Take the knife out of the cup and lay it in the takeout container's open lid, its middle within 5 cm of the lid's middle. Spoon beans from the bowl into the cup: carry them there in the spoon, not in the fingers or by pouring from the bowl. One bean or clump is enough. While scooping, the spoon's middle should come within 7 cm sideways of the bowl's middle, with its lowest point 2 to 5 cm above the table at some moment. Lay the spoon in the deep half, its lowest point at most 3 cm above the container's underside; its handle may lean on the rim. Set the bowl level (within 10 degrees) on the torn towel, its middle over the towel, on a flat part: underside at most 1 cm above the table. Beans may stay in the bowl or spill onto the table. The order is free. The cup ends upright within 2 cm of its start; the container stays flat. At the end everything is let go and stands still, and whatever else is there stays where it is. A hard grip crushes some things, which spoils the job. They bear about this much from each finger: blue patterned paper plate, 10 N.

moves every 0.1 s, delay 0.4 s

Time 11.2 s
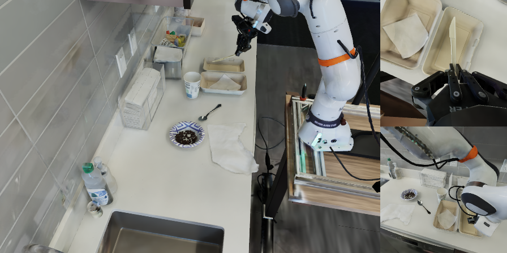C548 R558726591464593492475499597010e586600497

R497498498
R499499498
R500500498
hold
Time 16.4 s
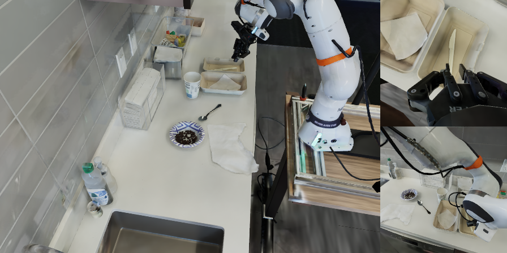C548 R554733588458590488468497595027e584603500

R484488409499489497500
R485489410499489498500
R484491411499490498500
R483492411499490498500
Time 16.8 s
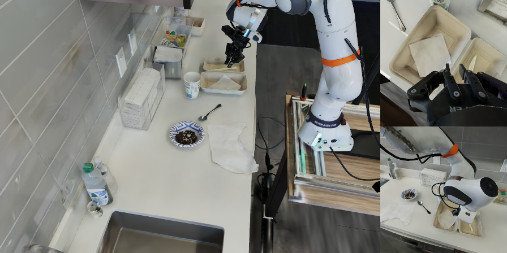C548 R543728566463591483454498589027e589593487

R483493412500489498500
R483494413500489498500
R483496415500489498500
R484503422500489497500
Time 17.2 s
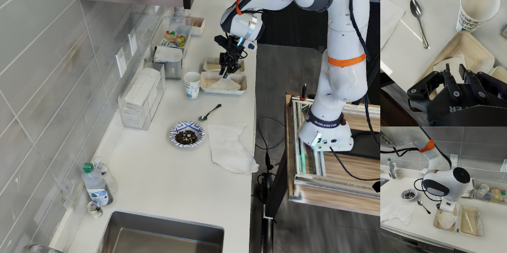C548 R535727541467592480444499583027e596586478

R485509430501488497500
R491522454501489497500
R495533474501490497500
R499535492501493497500
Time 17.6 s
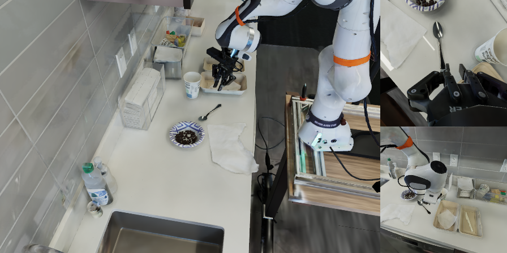C548 R527726520471593477436499577027e601583473

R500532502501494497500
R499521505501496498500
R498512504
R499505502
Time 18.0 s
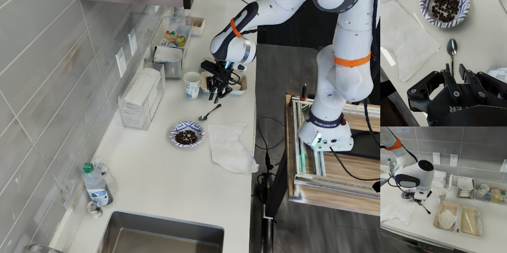C548 R522731501475593474427499568027e598584469

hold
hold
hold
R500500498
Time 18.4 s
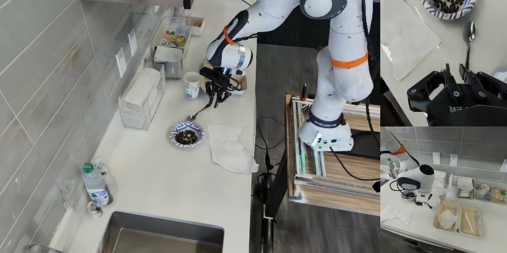C548 R522738502478595476424500565027e591587467

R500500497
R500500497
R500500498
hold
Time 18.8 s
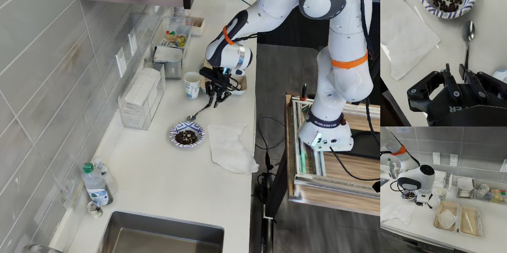C548 R522738503478595476424499565027e591588468

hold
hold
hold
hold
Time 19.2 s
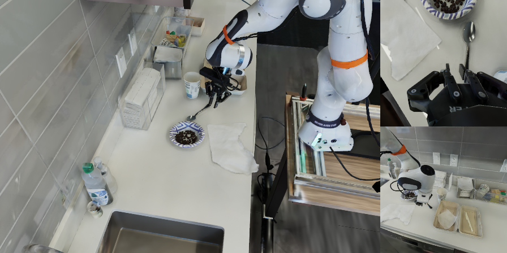C548 R522738502478594474424500565027e591588468

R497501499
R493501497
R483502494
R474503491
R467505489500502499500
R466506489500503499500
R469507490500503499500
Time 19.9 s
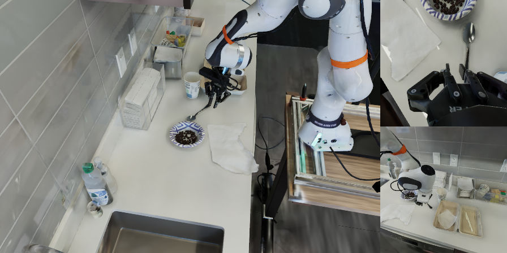C548 R521738502478594474423500564027e590588468

R475506492500503498500
R480507495500503498500
R484507497500503498500
R486507498
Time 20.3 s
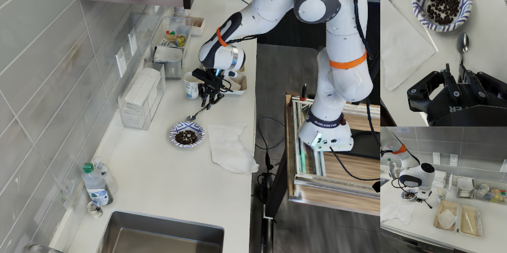C548 R512738499477594473423499564027e586590467

R488507498
R489506498
R493506500
R497506503
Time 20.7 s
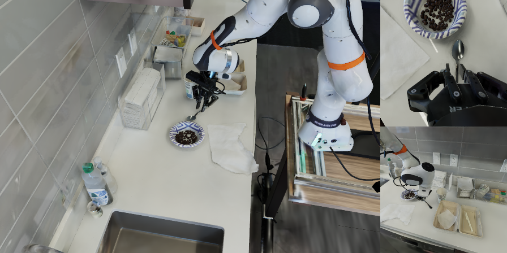C548 R507740498477594473424500564027e582593466

R499505503
R500502503
R499500502
R499499501
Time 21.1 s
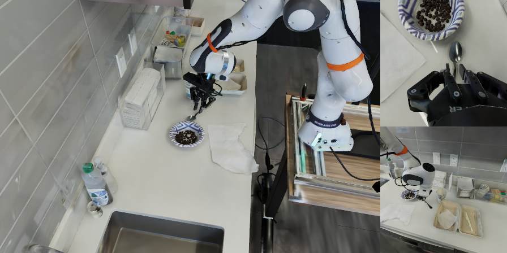C548 R504742498478594473424500565027e579595465

R499498500
R499498500
hold
hold
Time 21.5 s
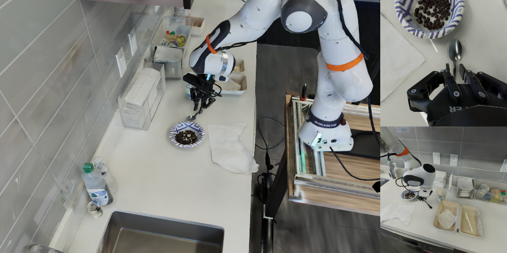C548 R504743498478594474424501565027e578596465

hold
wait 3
R501501501
R502502502
R503504504
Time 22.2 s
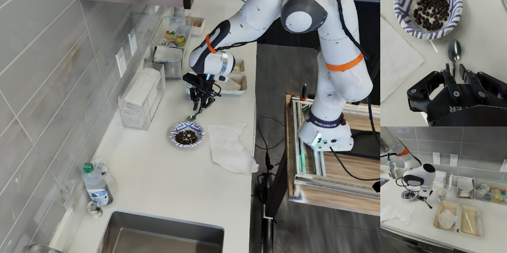C548 R504743498478594474425501566027e578596465

R504507506
R505509507501501500500
R505510507
R504509506
R504509506
R503510507
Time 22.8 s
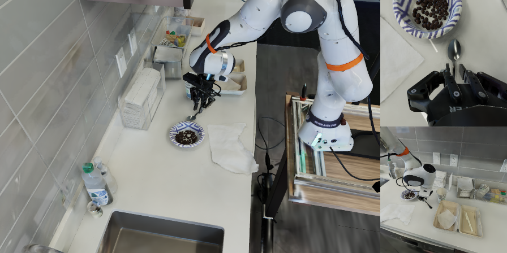C548 R504744499478594474426501567027e578596465

R503509507
R502509506
R501508505
R500508504
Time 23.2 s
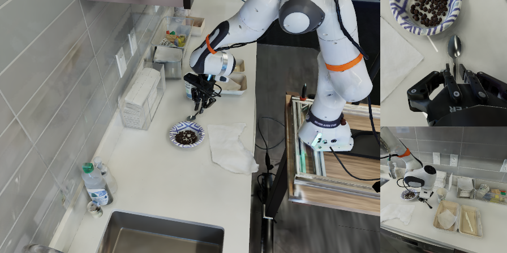C548 R505745500478594474427502568027e577597466

R500507503
R500507503
R500507503
R500507503
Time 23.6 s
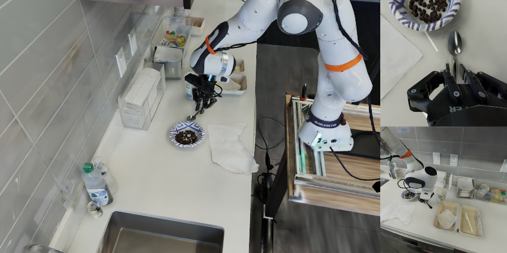C548 R506747501478594474427502568027e576598466

R500508503
R500508503
R500508503
R500508503
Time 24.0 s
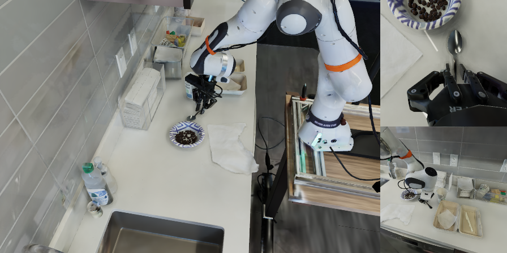C548 R507747502478594474427502568027e576598466

R500507504
R499506503
R499505503
R499505503
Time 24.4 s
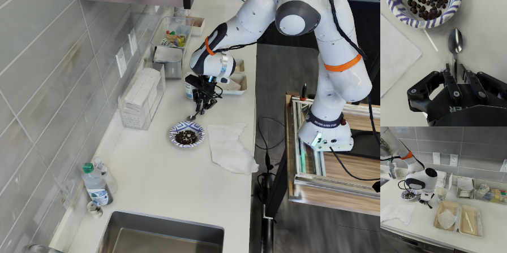C548 R507748502478594474427502568027e575599466

R499505502
R500505502
R500500500500500500500
hold
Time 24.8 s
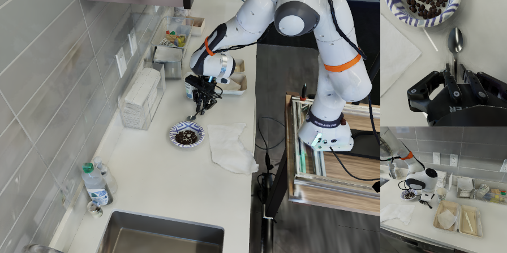C548 R507749502478594474427502568027e575599466

hold
hold
R501500501501500500500
R501499503
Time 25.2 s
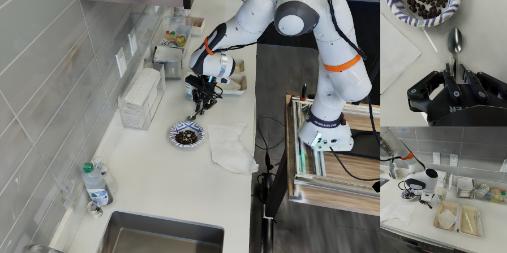C548 R507749502477594474426501567027e575599467

R501499503502500500472
R501499503502500500472
R502499502502499500476
R502499502502499500486
R502499502502499500493
R502499502502499500493
R502499501501500500493
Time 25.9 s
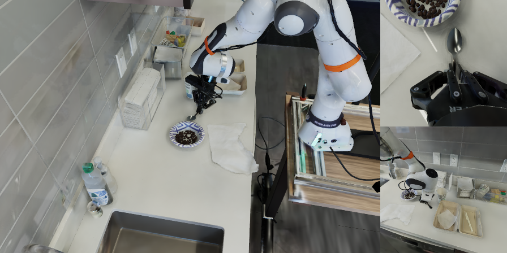C548 R506749502477594474426501567011e575599467

R502500500
R503500500
R503500499
R503500499
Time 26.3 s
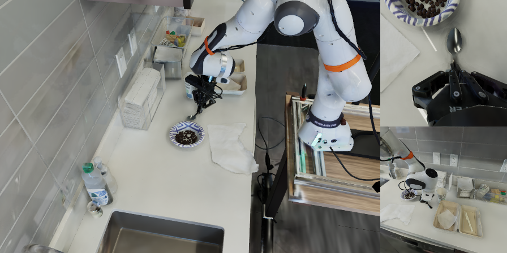C548 R506749503477594475426500567007e575599467

R504495498
R506491496
R507483494
R508476491
R509463486500499500493
R512452482500499499493
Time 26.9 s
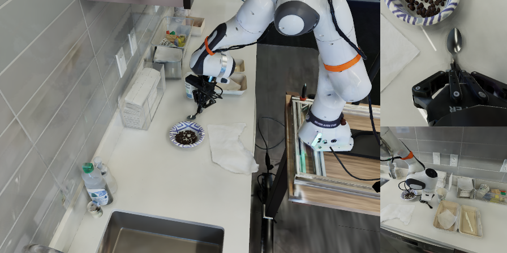C548 R507749503477594475426500567007e575599467

R502449479503489494493
R491449476507480490493
R475453474511469485493
R464459473514461480493
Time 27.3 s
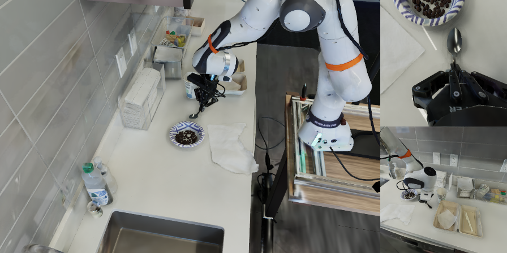C548 R509745502478595476425499566007e579595467

R456467478520455478493
R452474485525452478493
R453487492530451481493
R454496496533451484493
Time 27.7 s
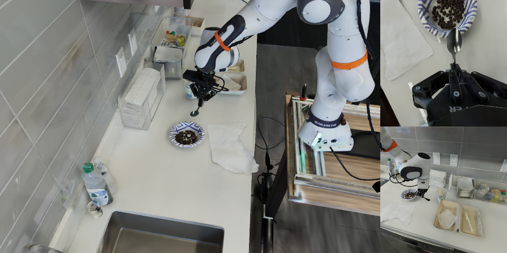C548 R506731495492598481410501544007e587589463

R460502499533454487493
R465504502532457490493
R471502505527464493493
R474499507523470495493
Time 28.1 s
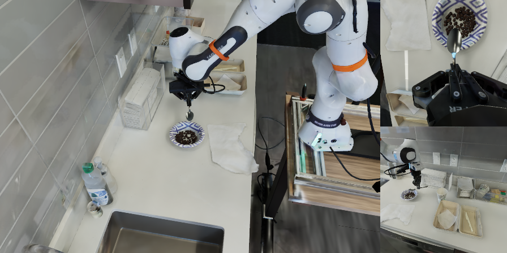C548 R493722487512599507401512495007e583593455

R479497510517479497493
R482495511513485498493
R486493511509491499493
R489492511506495500493
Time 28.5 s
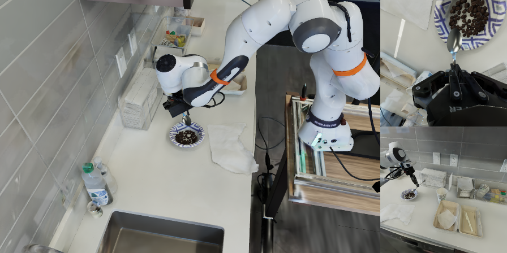C548 R485724483509591539413527458007e578599445

R491492510505498500493
R492492510504499501493
R493493509504499501493
R493493508504499500493
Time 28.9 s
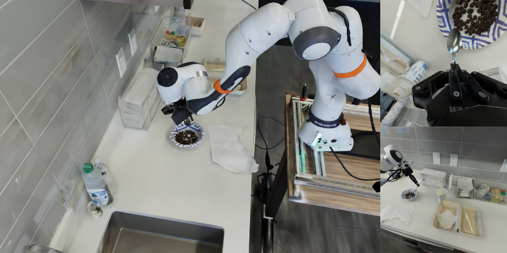C548 R482725483504587549421533448007e577601441

R494495506504500500493
R496497503
R499499502
hold
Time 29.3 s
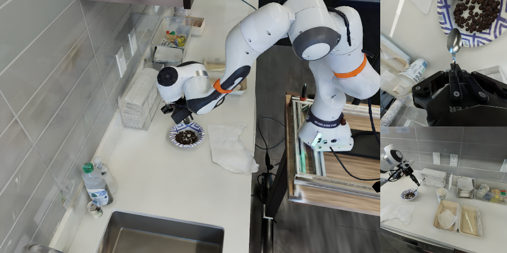C548 R481724485503587550422533448007e577601441

R502499501
R503498501
R503498500
R502498500
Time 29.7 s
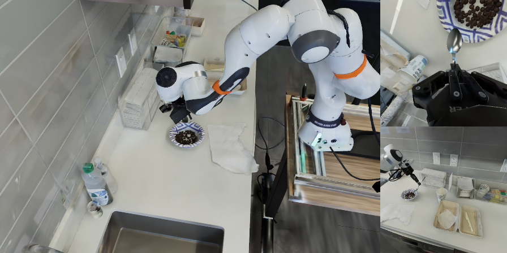C548 R479724485502585552422534448007e576602439

R502499499
R502499499
hold
hold
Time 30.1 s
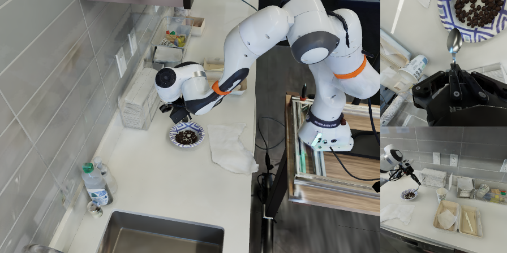C548 R479724486503585553422535448007e576602439

hold
hold
hold
hold
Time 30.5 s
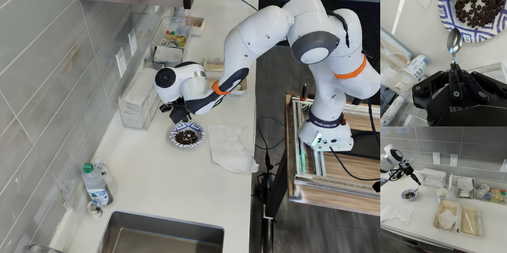C548 R479723486504585553422535449007e576602439

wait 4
R501501499
R501501499
R501502499
R501501500502500501493
R501501501504501502493
R501500500509502504493
R501500500513503505493
R501501500520504507493
R501502500525505509493
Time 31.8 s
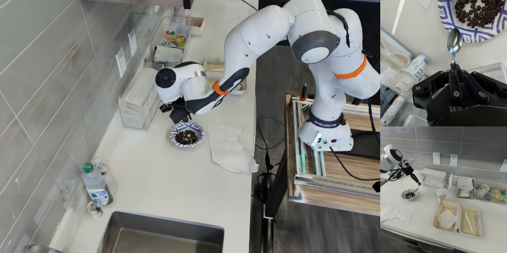C548 R480723486503584553421535449007e576602439

R500504498530506511493
R500504496534506512493
R499504495534505512493
R496503494532504512493
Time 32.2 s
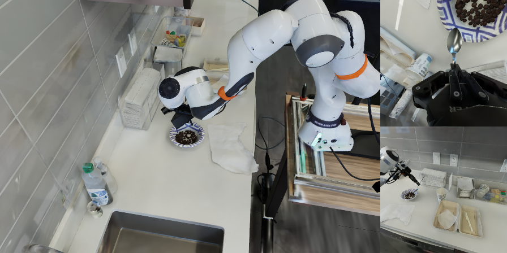C548 R481723485502579561419536455007e578602435

R492502494527503510493
R490502495522502508493
R488504496515501505493
R488507496509500503493
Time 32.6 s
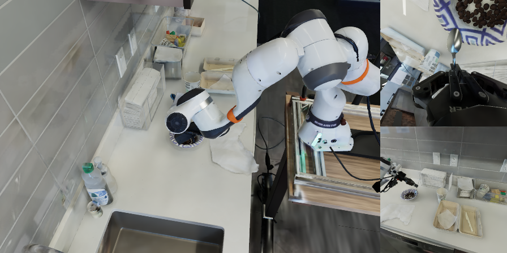C548 R486724482500557582412538474007e579612420

R489509495505500502493
R491510493503500501493
R492512490501500499493
R494514488499499497493
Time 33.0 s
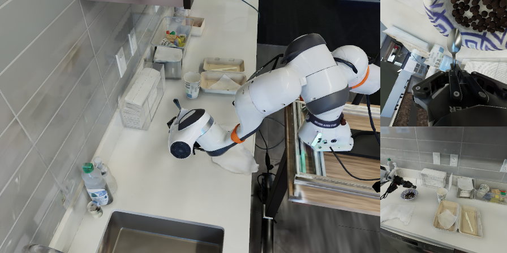C548 R487727479499540592408536483007e580622410

R492515488496498493493
R491515489493496488493
R489516490490495485493
R488518490488494483493
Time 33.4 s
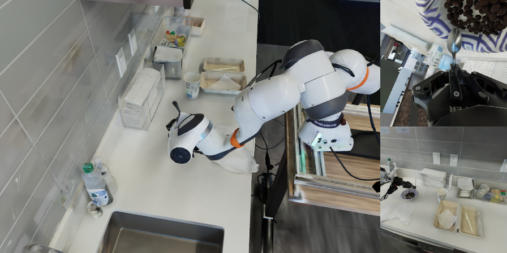C548 R486728477498538593408536483007e579625408

R487519489486494482493
R487520488484494482493
R487520486483494482493
R487521486483494483493
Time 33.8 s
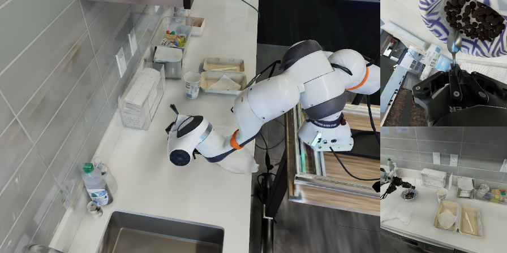C548 R485729475497540592413544478007e578625409

R488521485481494486493
R490521484479495489493
R492520484476497493493
R494520483475498496493
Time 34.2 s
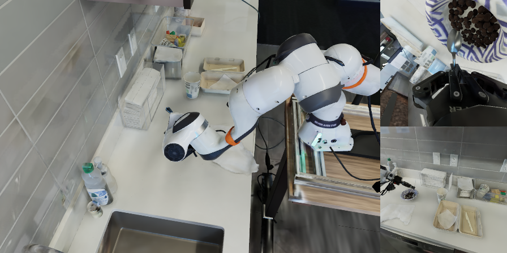C548 R483731473500547588421554471007e576623413

R495519484475499498493
R497518485477499499493
R498517485481499499493
R499515484486499499493
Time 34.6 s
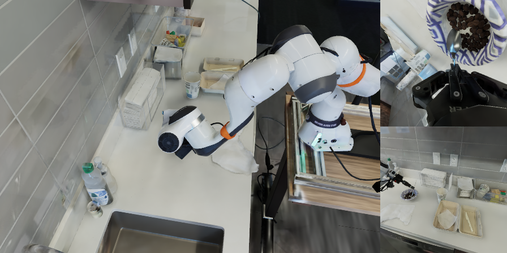C548 R481734470503561579430558458007e573619419

R499514482490499499493
R499514481492499499493
R499514480492499499493
R499513481493499499493
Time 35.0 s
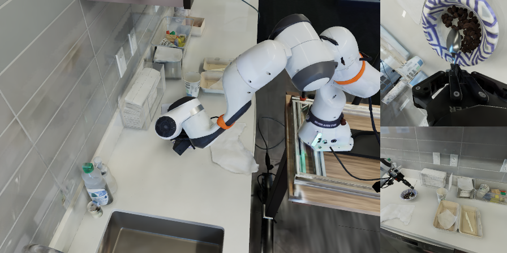C548 R480735468503572569430551450007e573615425

R499513480493499499493
R499513480493500499493
R500513479491500499493
R500514479490500499493
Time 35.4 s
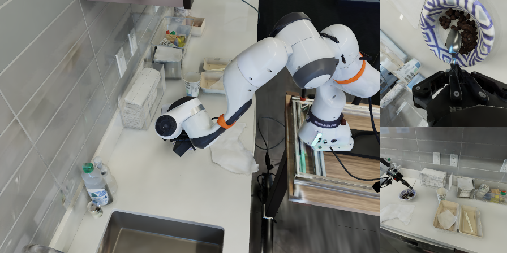C548 R480736465503575566431549448007e573613426

R500514483485499499493
R500514488481499499493
R499514494477499499493
R499513497476500499493
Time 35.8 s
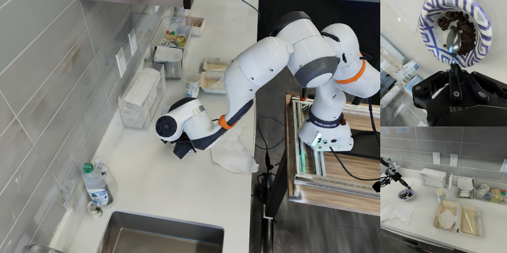C548 R481736461503577564431548446007e573613426

R498511498475500499493
R498510498476499500493
R497508498476499500493
R497506499477499501493
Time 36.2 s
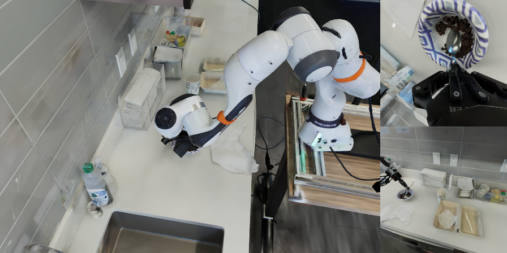C548 R481738458504585553432541440007e573610430

R497505499477499501493
R496503500477499501493
R496502500477499501493
R495502501477499502493
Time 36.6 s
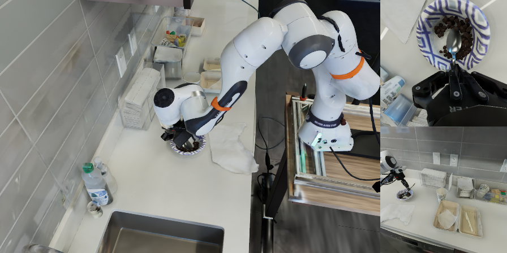C548 R481740458507594535432529433007e572607439

R495501503477499502493
R495501504478499502493
R496492509482500502493
R497484512486500502493
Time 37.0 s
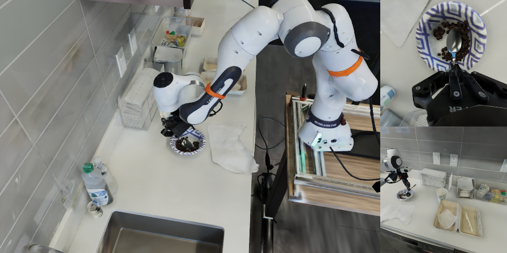C548 R481740458509599515432516429007e571604448

R498478513489500501493
R498475512491500501493
R498481509493500501493
R497487507494500501493
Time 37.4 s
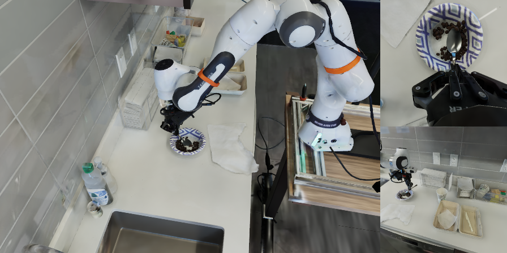C548 R481738460508600497432503427007e571603456

R498495503495501501493
R498501501495501500493
R498504501495501500493
R498504501496500501493
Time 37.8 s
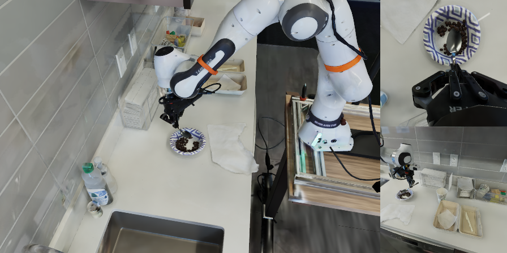C548 R480731464508599492432499426007e574600459

R497504502496500501493
R497504502496500501493
R497504503497501501493
R497504502
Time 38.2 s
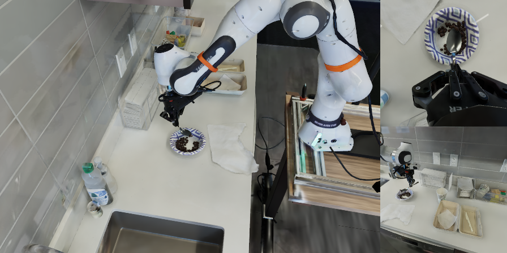C548 R481729464508599490432498427007e575599460

R498504501
R498504499
R497503499
R497502499
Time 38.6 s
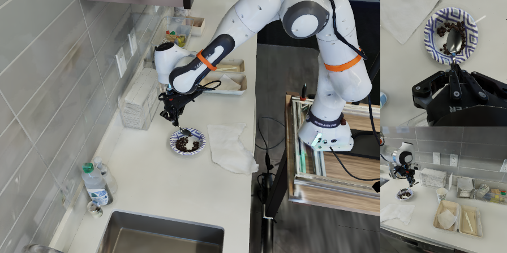C548 R480729464507599487432496427007e575599461

R496501501
R496500501
R496500501
R496500501
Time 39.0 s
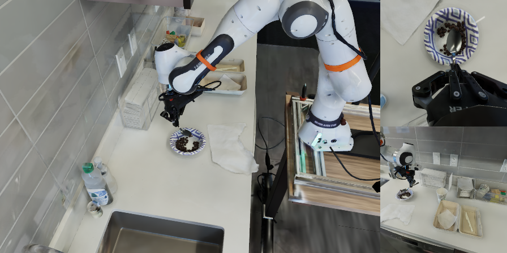C548 R481730464508599486432495427007e574599461

R497500501
hold
hold
hold
hold
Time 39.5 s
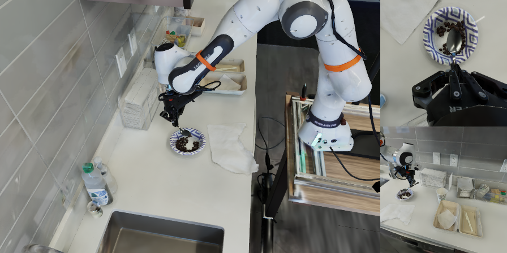C548 R480730464507599487432495427007e574599461

hold
R501499501501501501493
R501498503502503503493
R502497505504506507493
R505495506505509510493
R508492508508513514493
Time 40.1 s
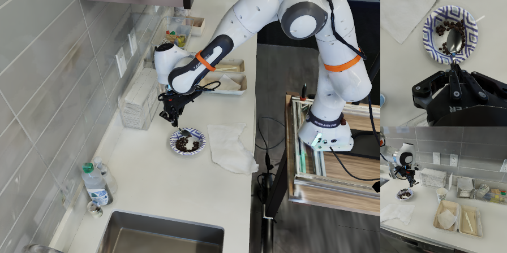C548 R479730464507599487432495427007e574600461

R511487509509516517493
R513484511511520521493
R514482513512522524493
R513482516515523529493
